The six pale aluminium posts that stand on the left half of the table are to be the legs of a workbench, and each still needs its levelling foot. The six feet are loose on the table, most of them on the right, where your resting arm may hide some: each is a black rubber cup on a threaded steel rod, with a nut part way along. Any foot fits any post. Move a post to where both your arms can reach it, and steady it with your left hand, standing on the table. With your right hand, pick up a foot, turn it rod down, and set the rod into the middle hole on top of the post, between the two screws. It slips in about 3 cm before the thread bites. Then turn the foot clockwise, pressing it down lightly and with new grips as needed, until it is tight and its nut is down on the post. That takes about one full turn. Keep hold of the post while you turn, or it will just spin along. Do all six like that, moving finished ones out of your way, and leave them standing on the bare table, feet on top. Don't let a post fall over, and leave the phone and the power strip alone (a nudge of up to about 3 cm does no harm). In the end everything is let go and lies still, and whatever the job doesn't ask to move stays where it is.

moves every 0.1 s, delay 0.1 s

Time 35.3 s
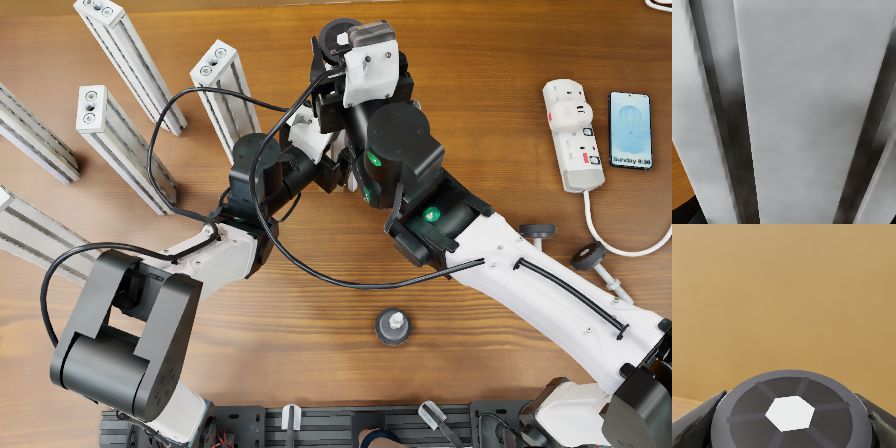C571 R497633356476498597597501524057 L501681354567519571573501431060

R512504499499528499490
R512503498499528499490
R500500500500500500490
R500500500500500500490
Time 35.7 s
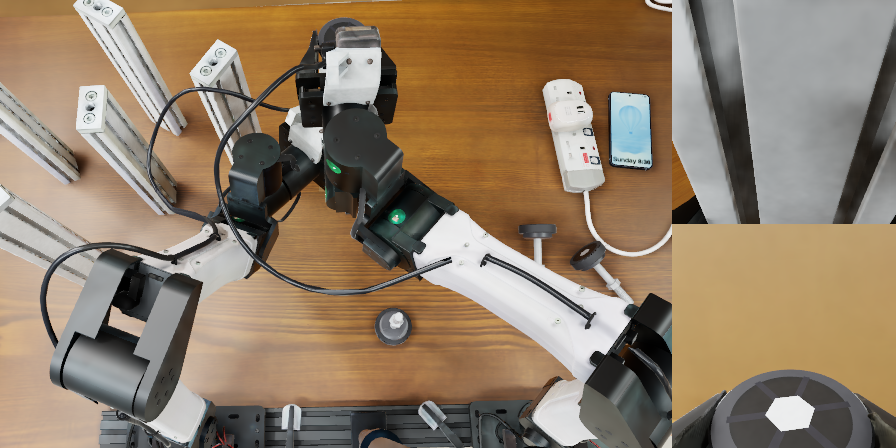C571 R498633356496498600600501504057 L501681354567519572573500431060

R498501498
R500501498
R500501498
R499501498500500500538
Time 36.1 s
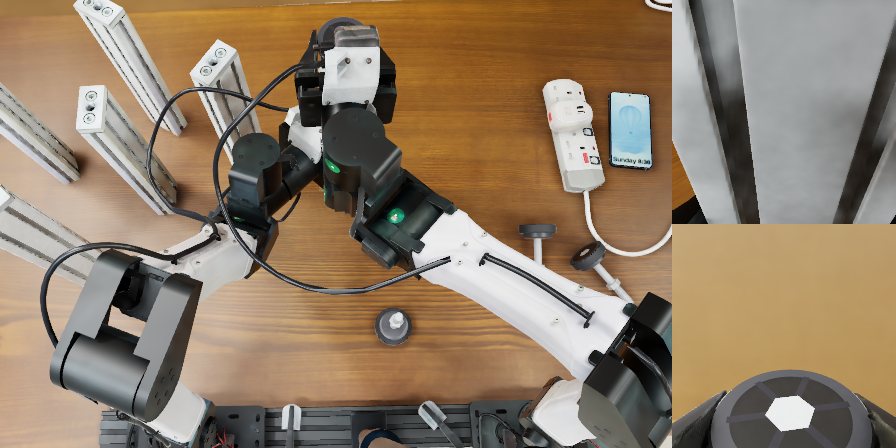C571 R497633356496499600600501504057 L501681354567519572573500432060

R500501498500500500538
R500501498500500500522
hold
hold
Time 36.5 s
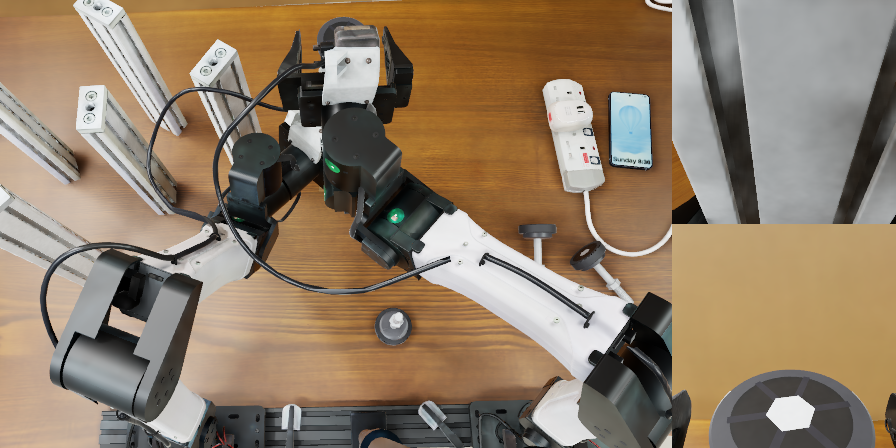C571 R497633356496499600600501504094 L501681354567519572573500432060

hold
R501498486
R502494473
R509490451499500501500
R519481435498501503500
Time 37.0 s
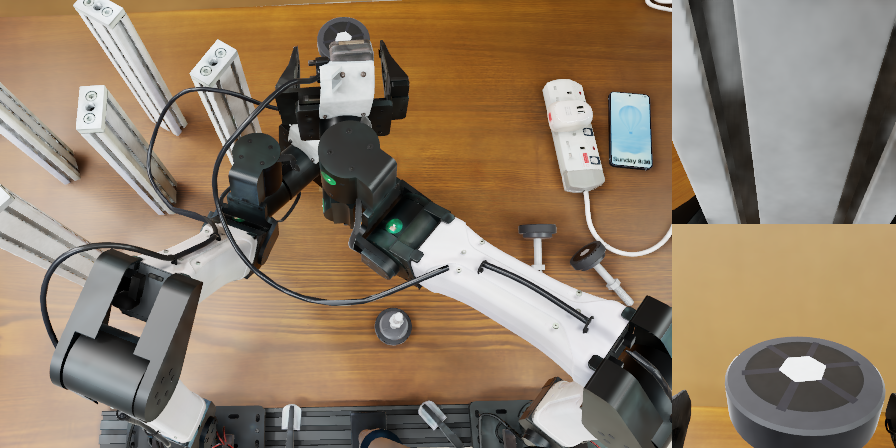C571 R496637349493503600600497507094 L501681354567519572573500432060

R544491442490503504500 L500488500
R565505456483505506500 L499476500
R576516469479507510500 L500457501
R574520476478506513500 L501440502504500498490
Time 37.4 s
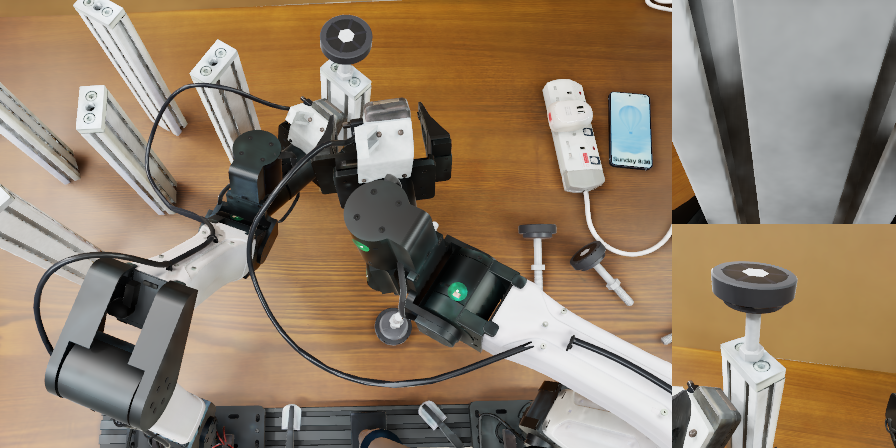C571 R515641331497524597599488506094 L500681353566526571574499432060

R568524478477504514500 L509431506507501496490
R563529477475502513500 L517421510511502494490
R558535478473501512500 L535417519515503492490
R554540479472499510500 L551414525518504491490
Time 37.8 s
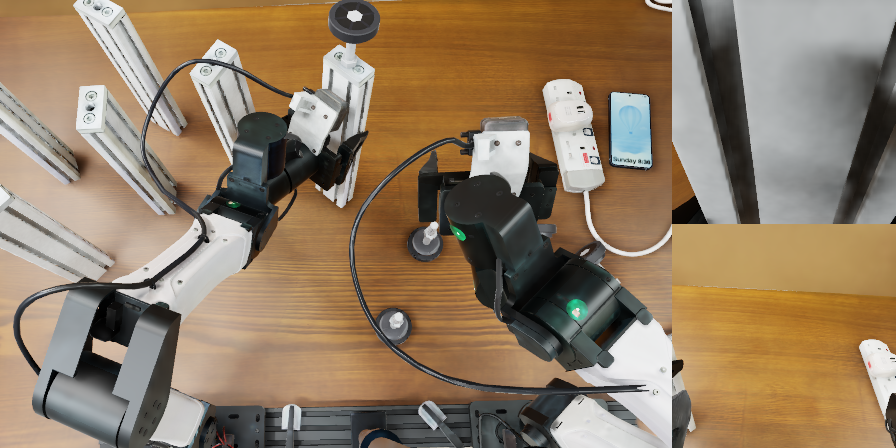C571 R543652323505552585600493498094 L501681354561539569576495435060

R548548481471497509500 L566410532520504489490
R543553482471494507500 L570412534519503489490
R536559486471492506495 L569413535518501489490
R532563490471490505495 L568412535518500489490
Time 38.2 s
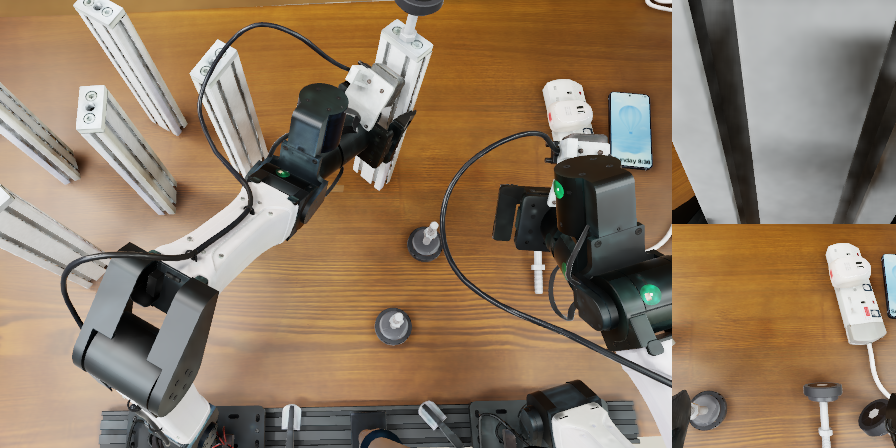C571 R565669317507577563600498491092 L522678362563539567573497432060

R525570496472490505500 L567409535519499488490
R521575500472491504500 L567405535519498487490
R513569505477492503500 L564406533518498486490
R509561510482494502500 L560408530518497485490
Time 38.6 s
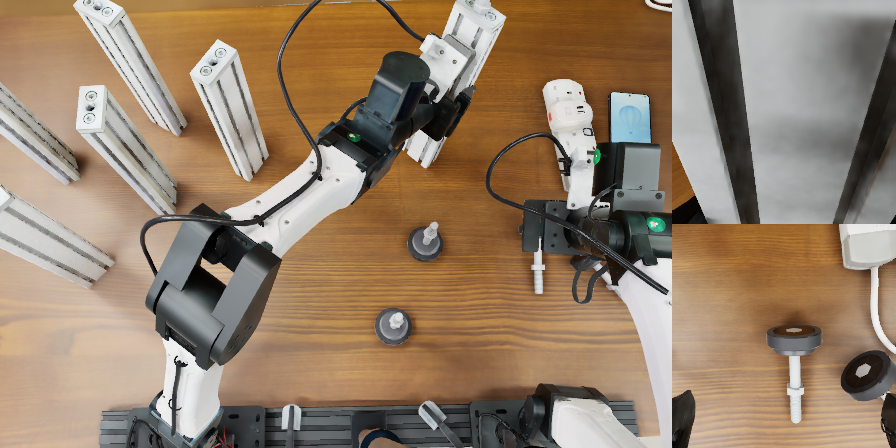C571 R574692316503593535600499495090 L541677370562540567573500432060

R503536507490496501500 L545418523518498485490
R501516502495498501500 L531428517517498484490
R500500502 L517426512516499485490
R500498503 L510419510516499484490
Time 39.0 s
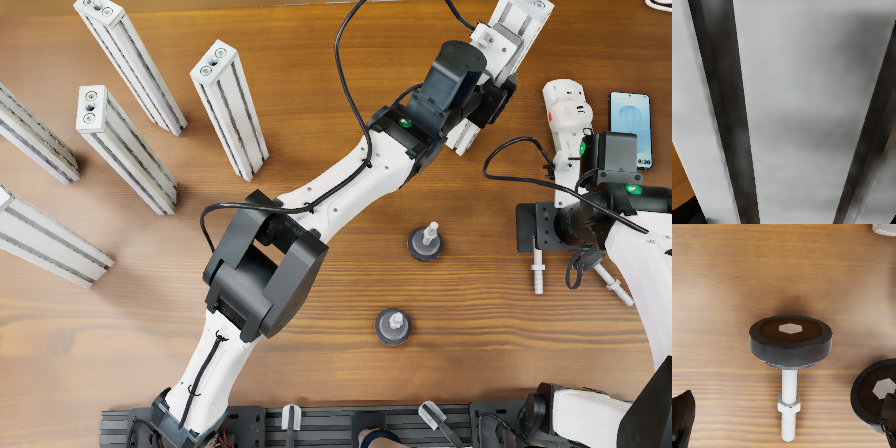C571 R575704317501597522600499499090 L555681375560541569575502434060

R500498503 L508409509517500484490
R500498503 L508405508518501483490
R500498503 L509405507518501483490
R500498503 L509407506517502484490
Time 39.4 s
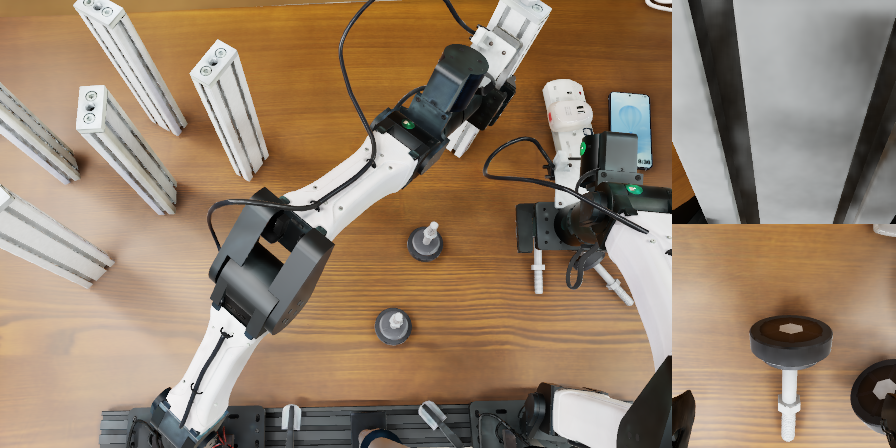C571 R575704317501597522600499499090 L555681376559540570576502435060

R500498503 L507413505516502485490
R500498503 L505427502513502488490
R501498503 L501445499509501491490
R501498502 L499460497506501494490
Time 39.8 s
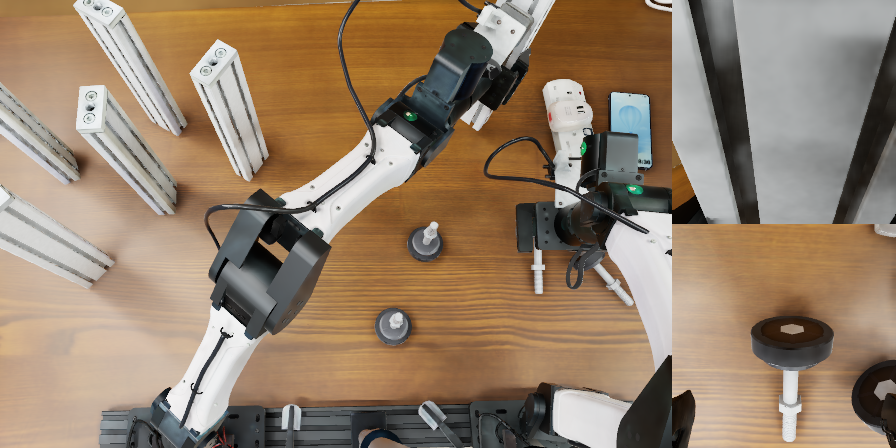C571 R575704317500597522600500499090 L557668379562527574576502435060

R501498502 L499469496504501496490
R500498502 L500477497503501497490
R500498502 L500486498
R500498502 L501496499
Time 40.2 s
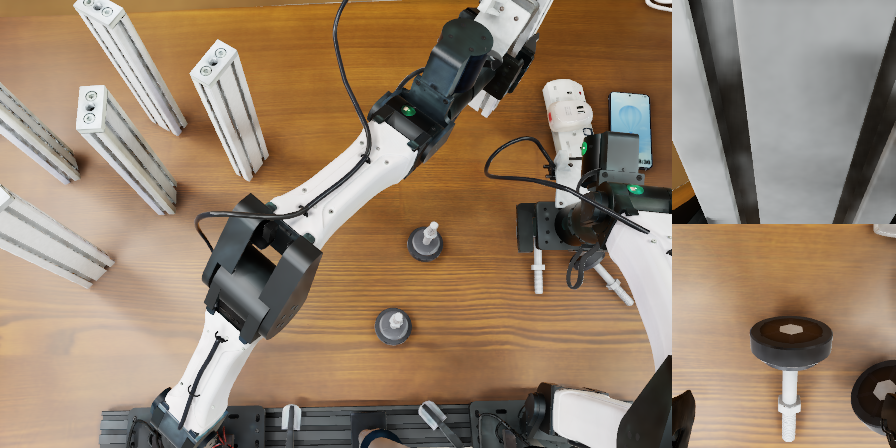C571 R576704317500597523600500499090 L557658379564521574576501435060

R500498502 L501504500
R500498502 L501507500
L501507500
L501507500
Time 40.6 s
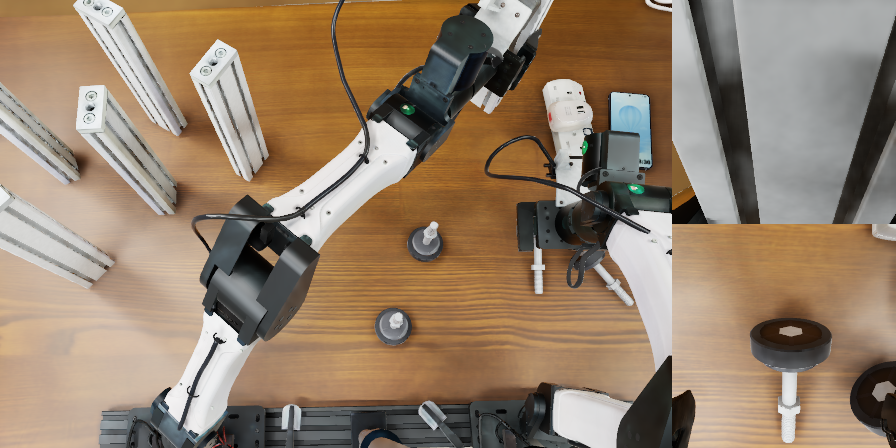C571 R576704318500597523600500499090 L557658378564520574576501435060

L501507500
R500509502501500500495 L501517500
R501518505501501500495 L501527500
R500530501498501500494 L500542500
R499540493494501501495 L500562499495500505490
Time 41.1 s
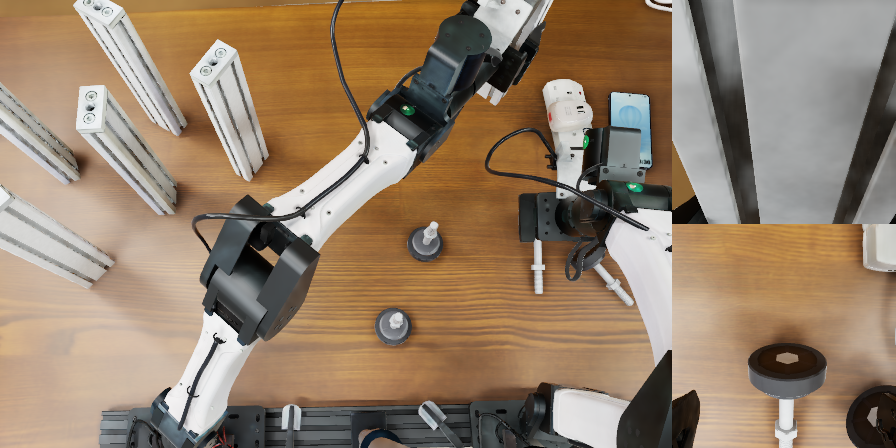C571 R576705324501596530600499499083 L557655379565513575576501435060

R499542489493501501500 L500573499493500506490
R499539490494501501500 L500575500493500506490
R498536489494501501500 L501576500493500507490
R498535489494501501500 L501581501491500508490
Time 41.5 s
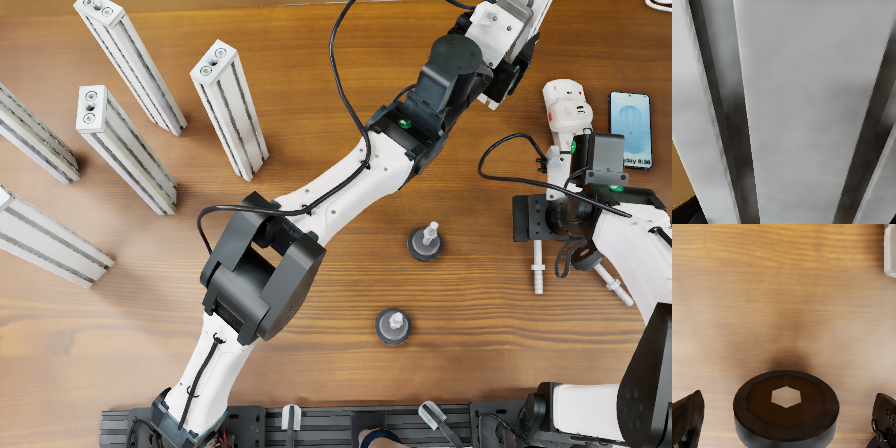C571 R576714325501596529600499499081 L557659378565510575576501435060

R498527486494501500500 L501582501490500508490
R498518484495501500500 L501579501490500508490
R498512485495502500500 L500572501491500508490
R499510486496502500500 L499567500492500507490
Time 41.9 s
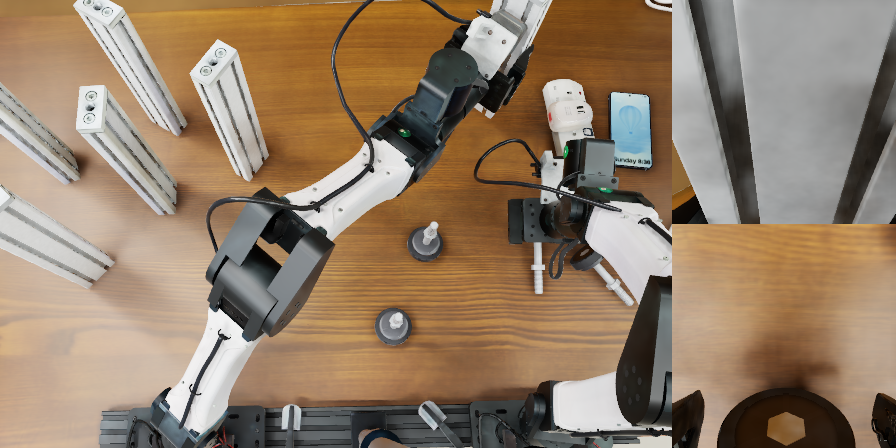C571 R577720326501596527600499499081 L557667378565512575576501435060

R499510486496502500500 L499561500493500507490
R499510486496501501500 L499559500492500507490
R499508489496501501500 L499559500492500508490
R499504494 L499559500492500508490
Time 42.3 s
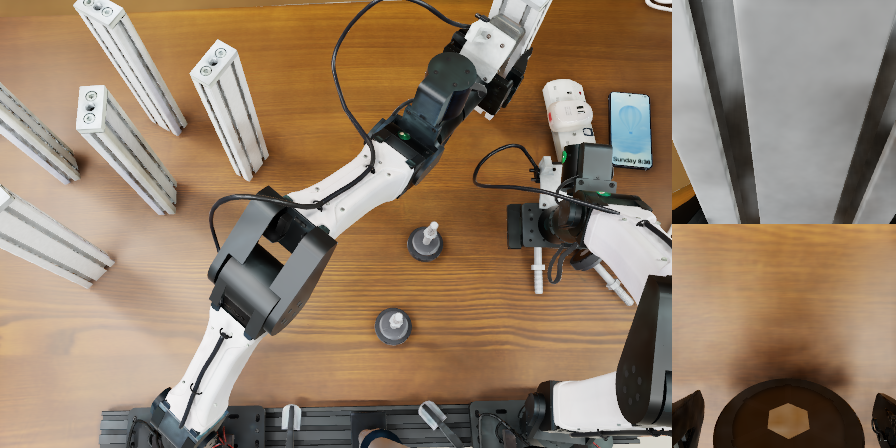C571 R576721324501597525600500498081 L557668378565511575576501435060

R499503496 L499560500492500508490
R500502496 L499559500492500508490
R500502496 L500555499492500507490
R500501498 L499539499494500505490
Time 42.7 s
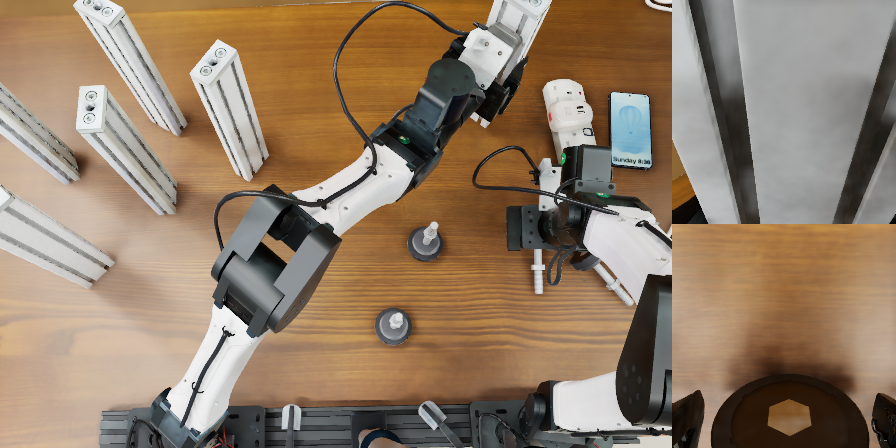C571 R576722323500597524600500498081 L557679378564518575576501435060

L499515500498500503490
L499505500
L500505499
L500505499
L499505500
L499505500
L499504500
L500505499
L500504499
L500504500
L499504500
L499504500
L500504500
L500503499
L500503500
L499503500
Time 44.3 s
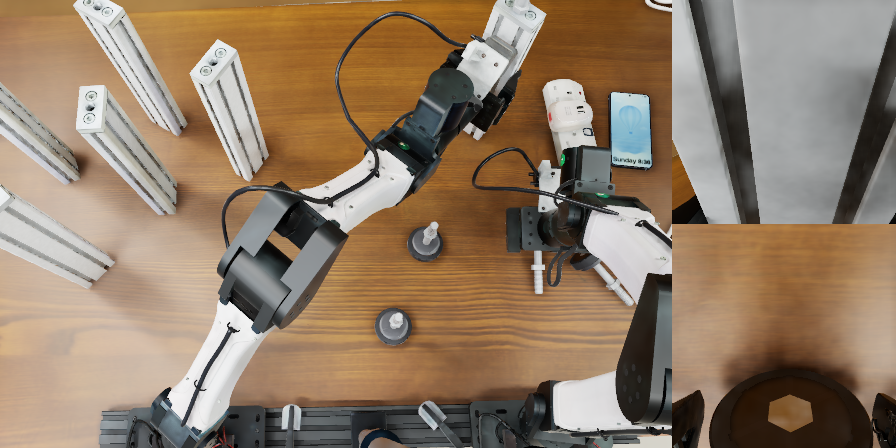C571 R576722322500597523600500498081 L557681378564519574576501435060

L499503500
R500500500501500500464 L500503499499500500534
R500500501501500500464 L500503499499500500534
R500500500501500499484 L500500500500500499522
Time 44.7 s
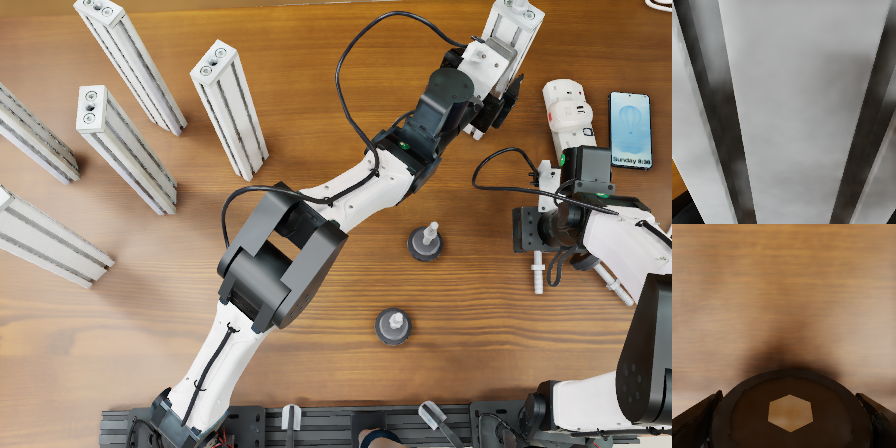C571 R576722322500597524600501498057 L557682378564521574576502434092

R500500500500500499488
R501500500500500499488
R501500500501500499488
R501487500 L495500494
R500475500 L489501487
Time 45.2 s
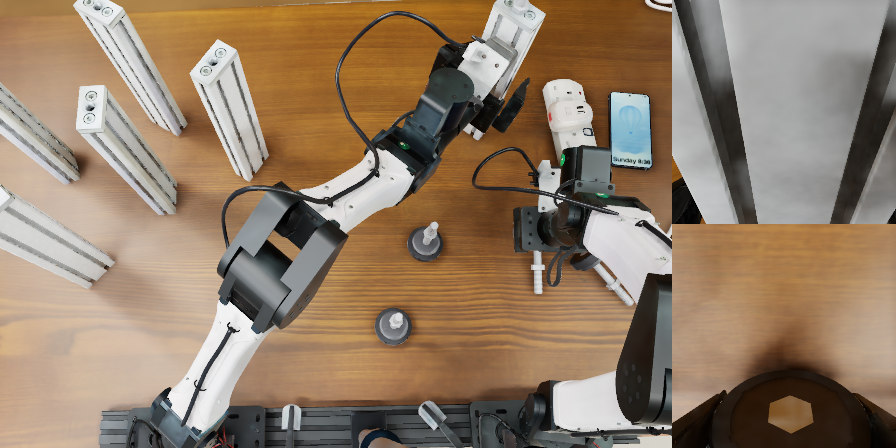C571 R576722322500597523600501498057 L557682378564520574576502434093

R496449504504498501490 L472501473499499500500
R493425517511496503490 L459491463500498499500
R481411531522490507490 L444483461501495498500
R469410533528485512490 L435482464502491498500
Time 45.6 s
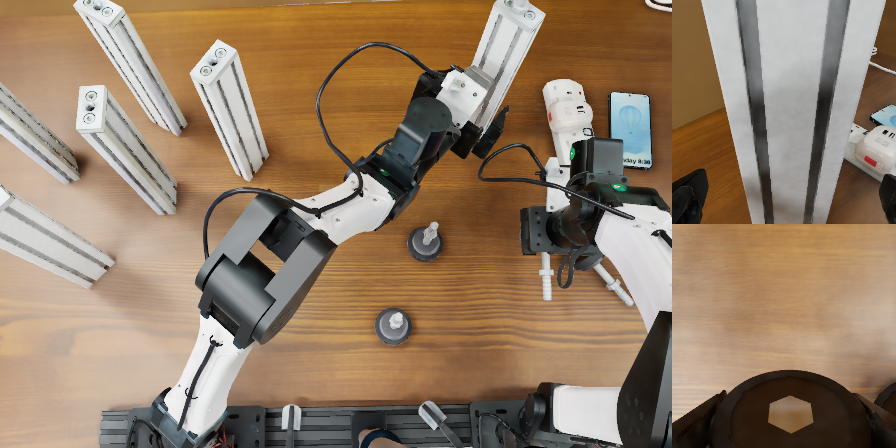C571 R575706321498597524600502499057 L546685365564522574575502434093

R458416528529480516490 L425489469501488498500
R452418525529477518490 L420497472500485499500
R449418524529475518490 L419499473499484499500
R447416522530474519490 L420499472499483499500
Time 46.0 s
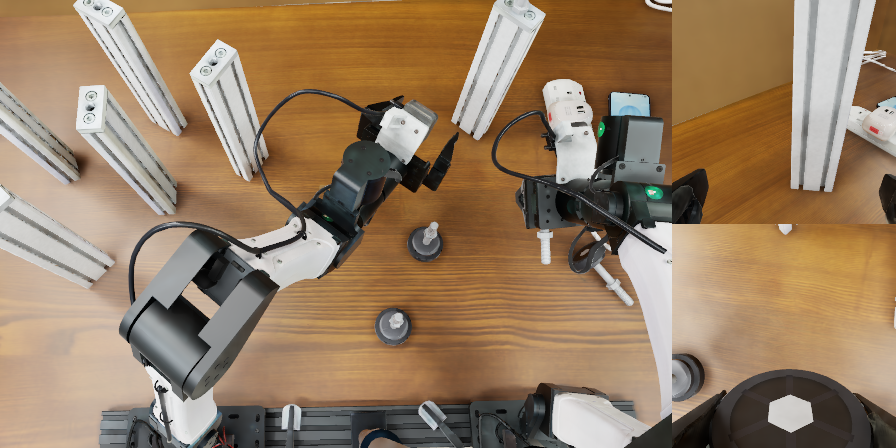C571 R566686328482587546598512516057 L525682354558520579581502441093

R446413521531473519490 L419497473500482499500
R446411520532473520490 L419497473500480499500
R445409517531472520490 L419499472500479499500
R445409513531472520490 L418499472500478499500
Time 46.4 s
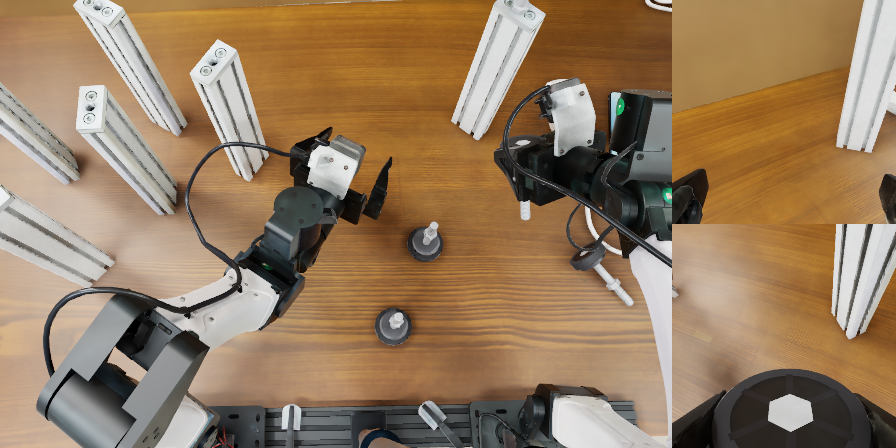C571 R550662337453562563587519545057 L497680341542520588590503456093

R445408511531472519490 L417501471499476499500
R446411508529472519490 L417503470499474499500
R447415507526472519490 L417504470499472499500
R449419506524473519490 L416504470500470499500
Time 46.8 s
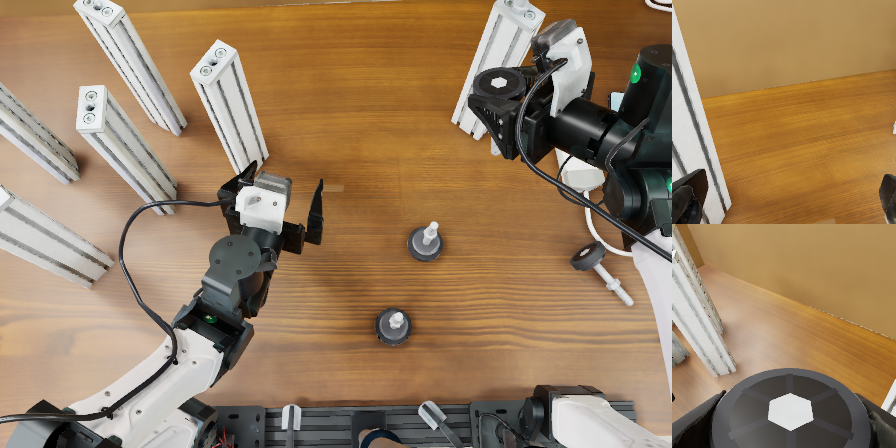C571 R535636345429529565569510571057 L472680330521519596598503478093

R453424503521474518490 L415503469500467499500
R457429500518475517490 L415503468500465499500
R471452495510482512490 L414503467501462499500
R483474491502488507490 L414503465501459499500
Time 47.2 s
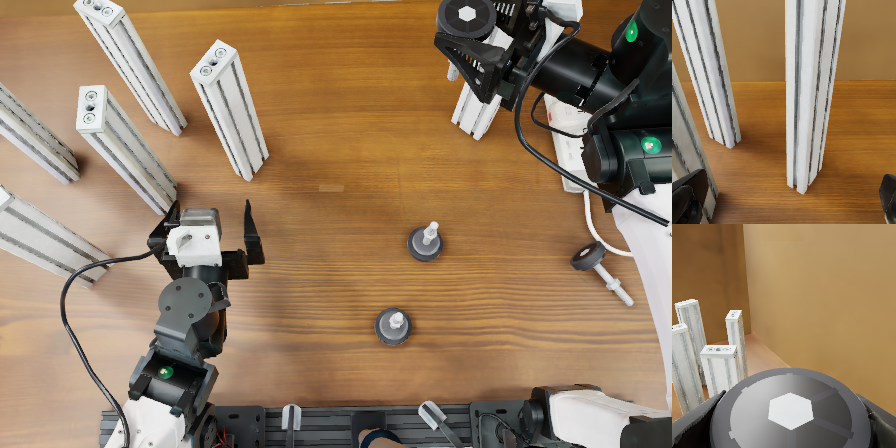C571 R522616350414501551551499586057 L446678320488518598599502512093

R492485490499493503490 L416504464500458499500
R495485492501496502490 L418504463500457499500
R495484494502497501490 L425504464500459499500
R496485494502497501490 L431506465500462499500
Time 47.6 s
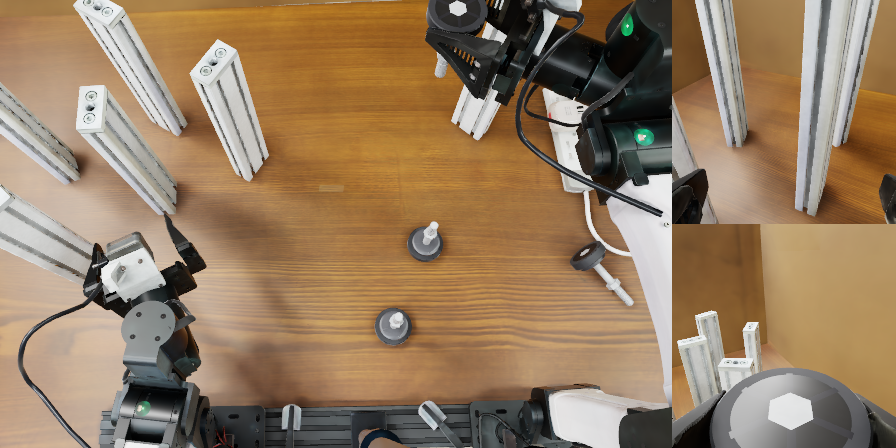C571 R521615349412501548548502588057 L423678311453517587588502548093

R497487495502497501490 L449506472499471499500
R498494497 L464507479499479499500
R499497499 L481508488498488499500
L489509493498492499500
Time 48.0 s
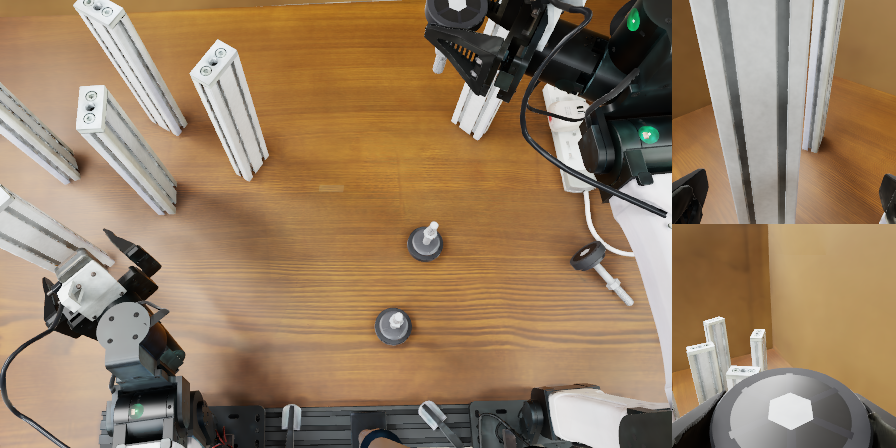C571 R520612348411499546546502589057 L407677303430516570571501571093

L493509495498495499500
L494509495497495499500
L495509496497496499500
L495509496497496499500
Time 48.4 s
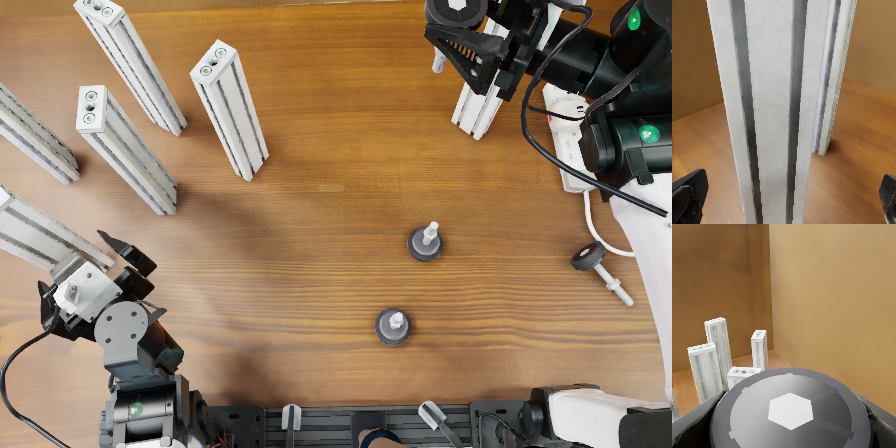C571 R520612348411499545545502589057 L407677303429515569569501572093

L496508497498497499500
L497505497499497499500
L498503498
hold
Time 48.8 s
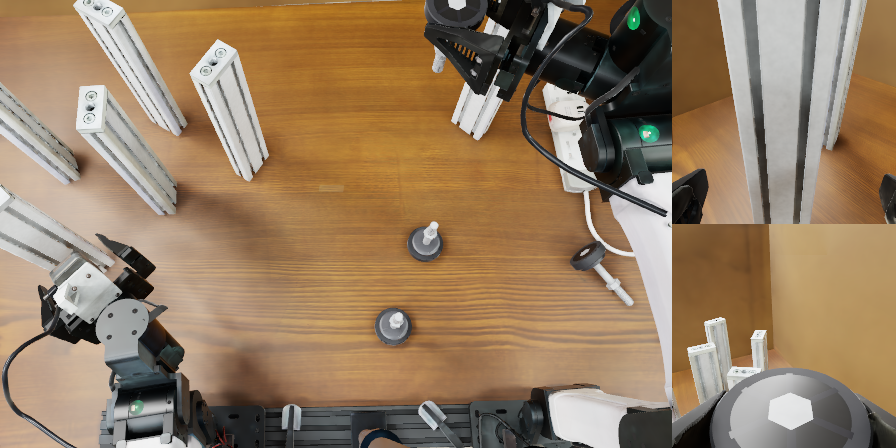C571 R520612348411499545545502589057 L405679302427517566567501574093

hold
hold
L491500508
L481500515
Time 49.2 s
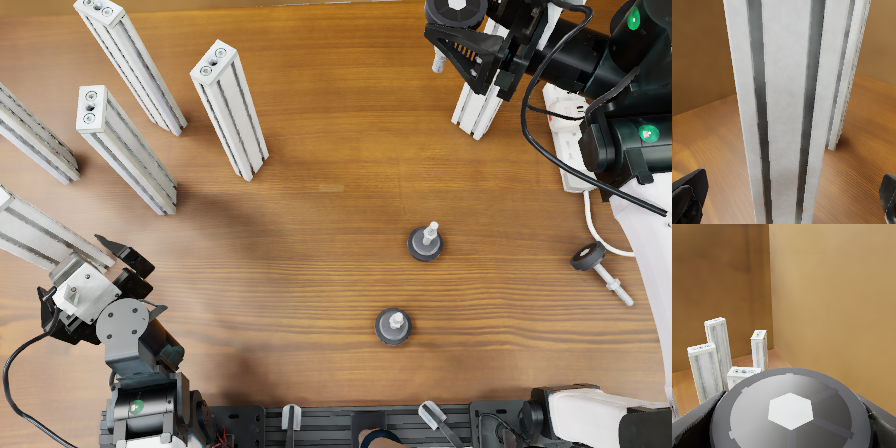C571 R520612348411499545545502589057 L404679302425516564565500576093

L477504522497503500500
L479504528496507500500
L480500531497508500500
L480493533499509501500
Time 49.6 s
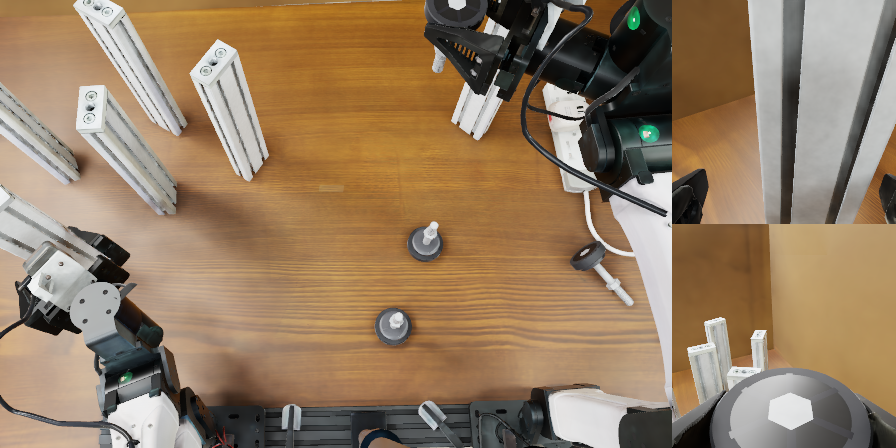C571 R520612348411499545545502589057 L393684306422520560561501579093

L489485527501508502500
L497483520502508503500
L502481514503507503500
L501480512504505504500
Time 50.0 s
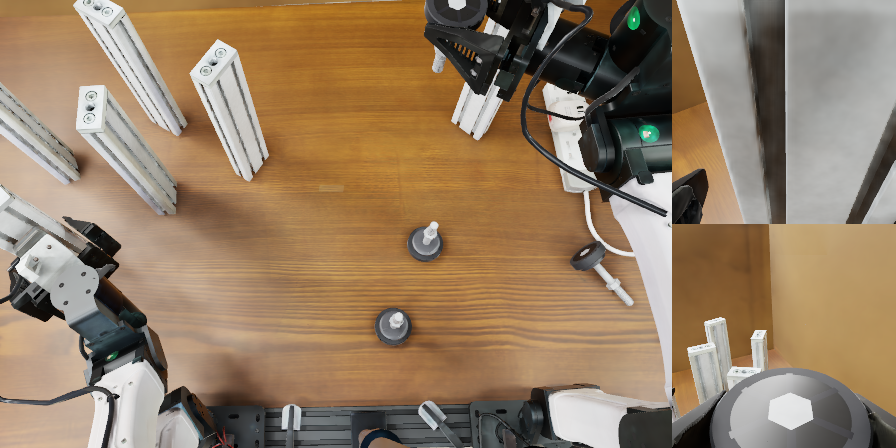C571 R520612348411499545545502589057 L391686310425524562564503577093

L500480511504504503500
L500481510503504503500
L500485508503503503500
L501491504
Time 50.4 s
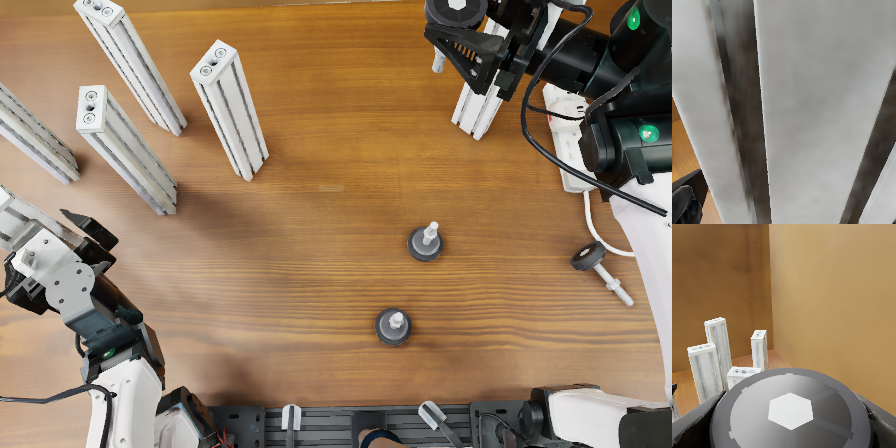C571 R520612348411499545545502589057 L391682313426521565566502575093

L500495501
L500496501
L500496500
L500497500
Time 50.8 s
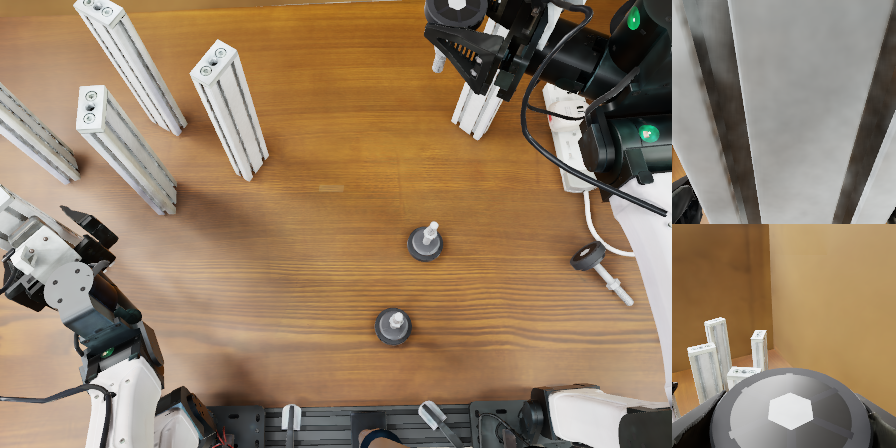C571 R520612348411499545545502589057 L391681313427520565567502574093

hold
hold
hold
L500500500500500500460
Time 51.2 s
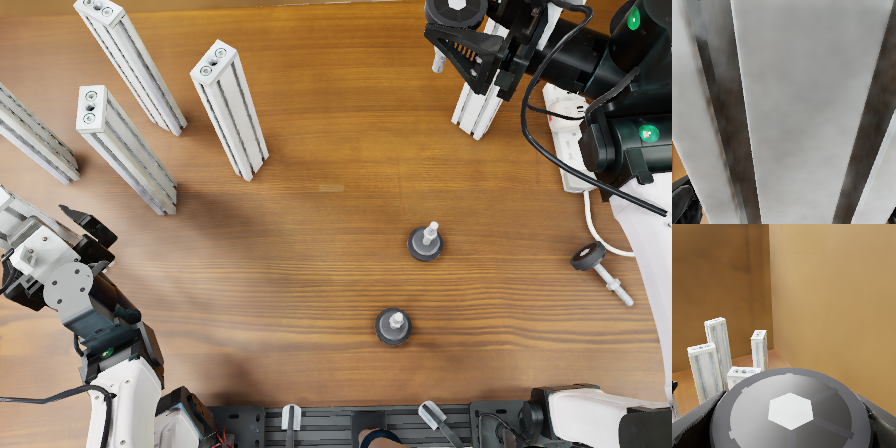C571 R520612348411499545545502589057 L391681313427519566567502574093

L500500500500500500460
L500500500500500500471
L500500500500500500484
L500500500500500500484
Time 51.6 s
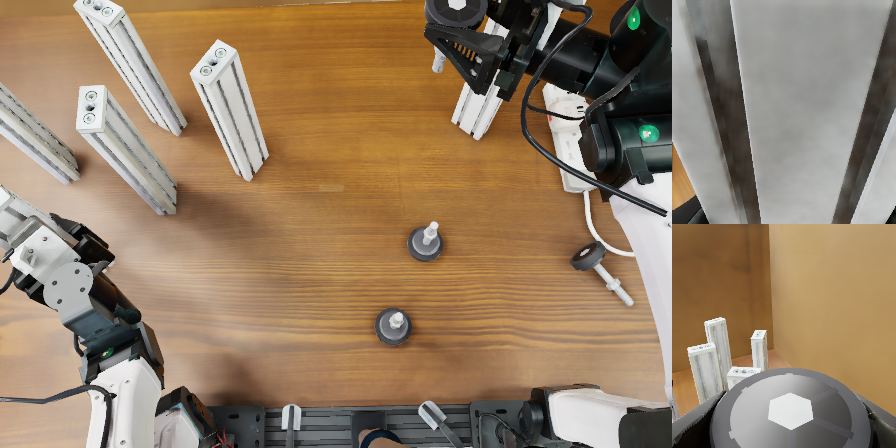C571 R520612348411499545545502589057 L391681313427519566567502574060

L500500500500500500484
L500490500
L500479500
L500463500
L499448501503500502490
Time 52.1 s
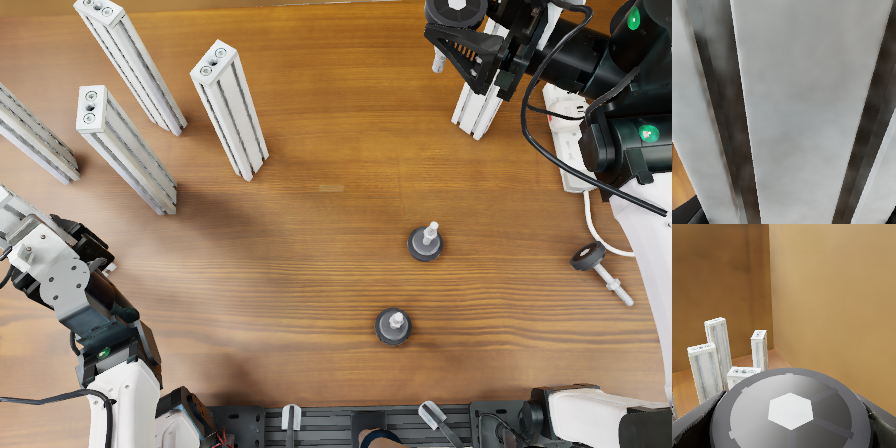C571 R520612348411499545545502589057 L391681312428526564567505574060

L506441506507503503490
L513434510511506505490
L533447515511515505490
L552462520509523503490
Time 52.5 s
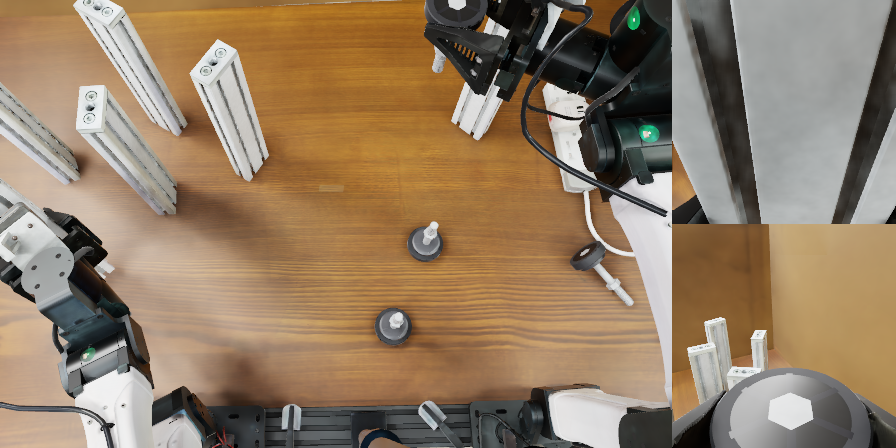C571 R520612348411499545545502589057 L394672313430527566570505572060

L566473524508530502490
L573476525508534502490
L576478525507536501490
L578484523505537501490
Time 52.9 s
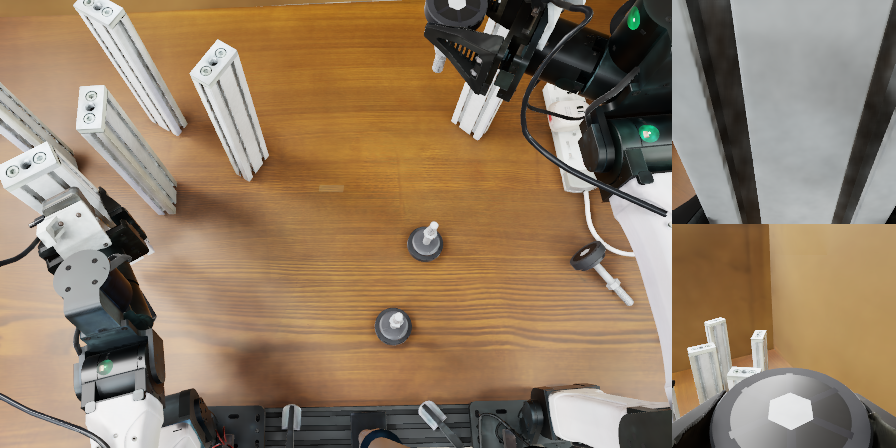C571 R520612348411499545545502589057 L418667321459523588591502542060

L579487523504537500490
L581486523505538500490
L582485524505537500490
L583483523506536499490
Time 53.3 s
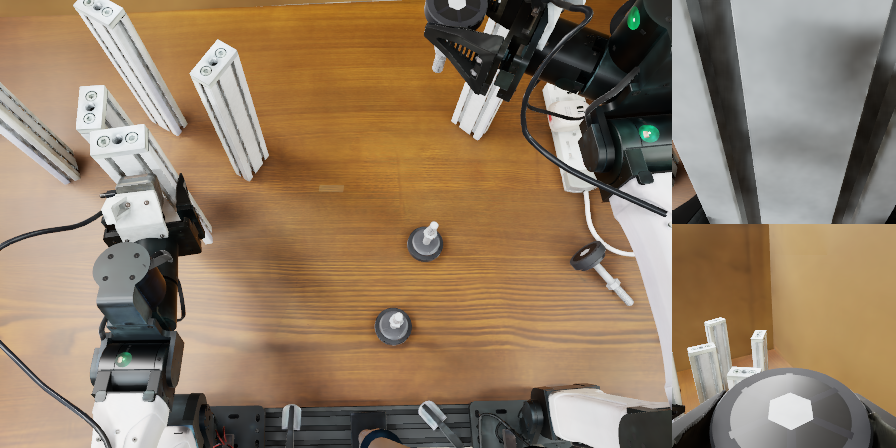C571 R520612348411499545545502589057 L440669327491525596600501509060

L583480523506535499490
L582474524507533498490
L581470526508531498490
L581471527508529498490
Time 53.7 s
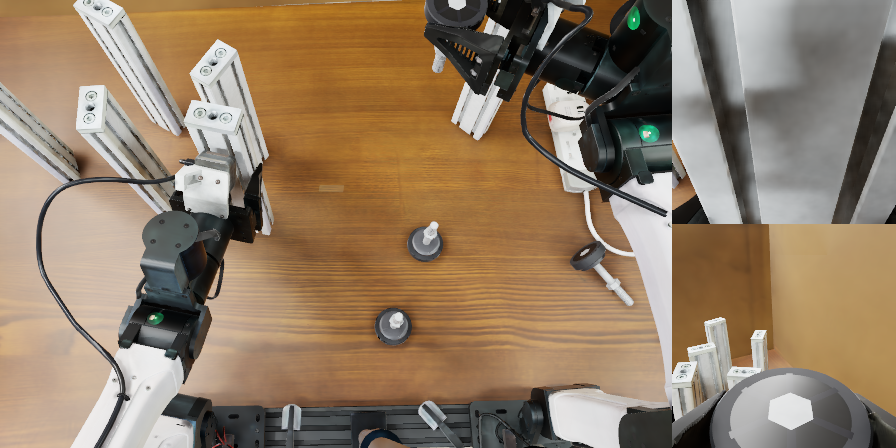C571 R520612348411499545545502589057 L468671336530527592595500469060

L575476527507526498490
L569480527507523497490
L551488522507516497490
L536494517507512497490
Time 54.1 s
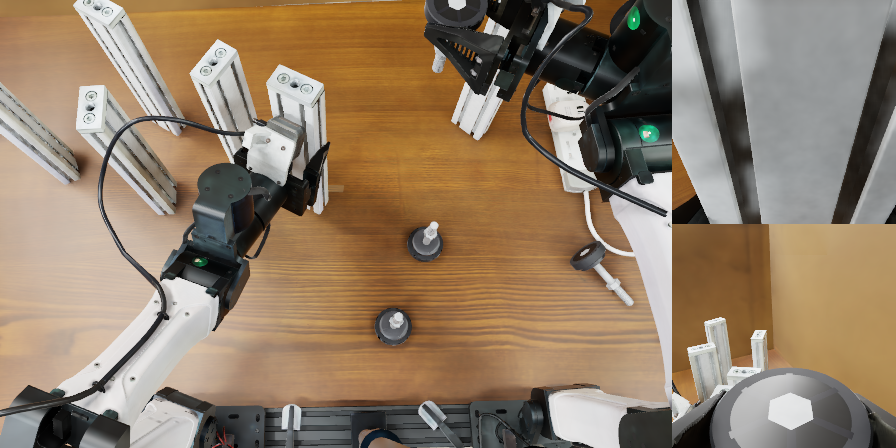C571 R520612348411499545545502589057 L487672344548527583587499450060

R488490499500493500490 L521500509507507497490
R476479497500486500490 L513503505506505498490
R463481494501477500490 L510503501506504498490
R456488491501471500490 L508509497504503499490
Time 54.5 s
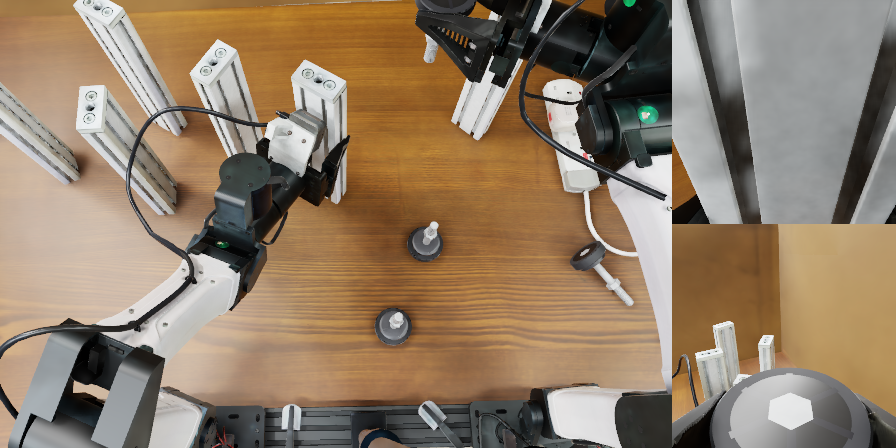C571 R514606349407499536536501593057 L493676349553522582584500445060

R456507490499470499490 L506514495502503499490
R459521490498471499490 L506515494501503500490
R466531489499475499490 L505510494501503499490
R471534489500477500490 L505505494502503499490
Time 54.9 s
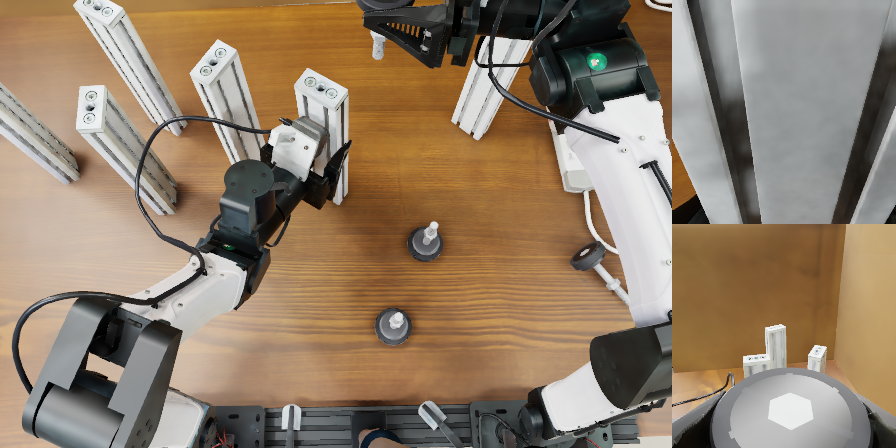C571 R499611348400499508508503600057 L493681349554522582584500445060

R483522490501484500490 L505503494501503499490
R492514492499491500490 L505503494501503500490
R498507494500495500490 L505502494
R500505495 L505503494
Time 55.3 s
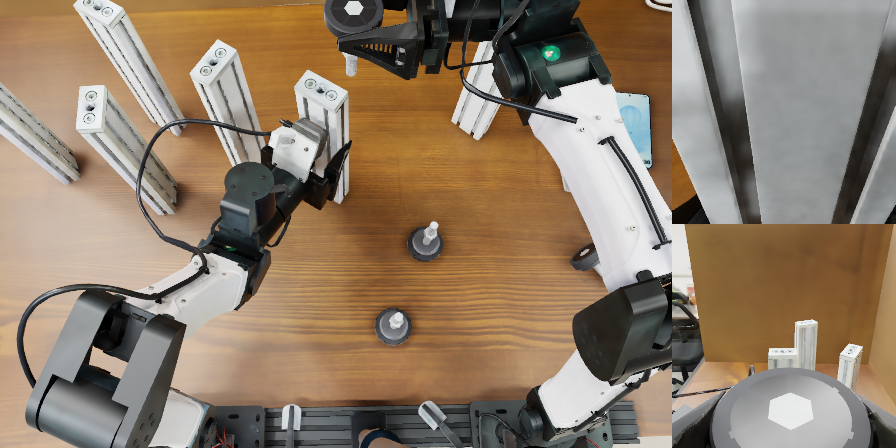C571 R495615347400499496496501600057 L493681349554521582584500445060

R499506496 L505502494
R499506497 L505502494
R499506498 L504502495
R499506499 L504502496
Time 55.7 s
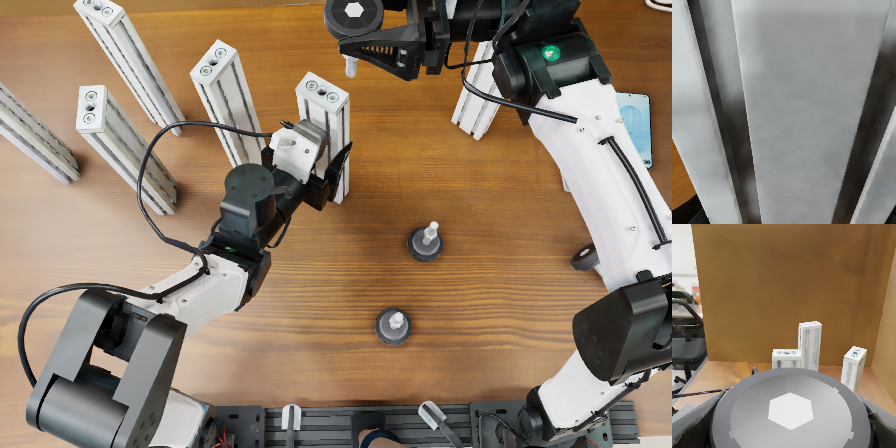C571 R495614346400499494494500600057 L494681349554520582583501444060

R500505499 L503502497
R500503500 L502502497
L502502498
L501502499
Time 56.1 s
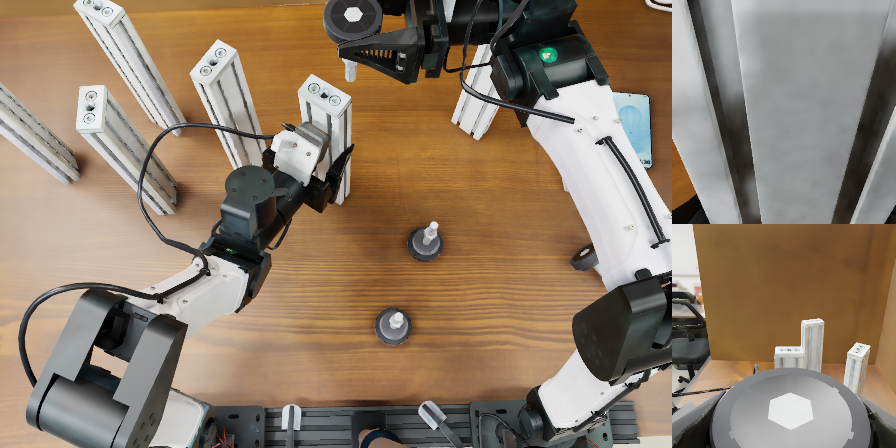C571 R495616346400499494494502600057 L494681348555520581582502443060

L501502499
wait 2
R492504499499498500490
R484508498499495500490
R480514498499493499490
R480518501498493499490
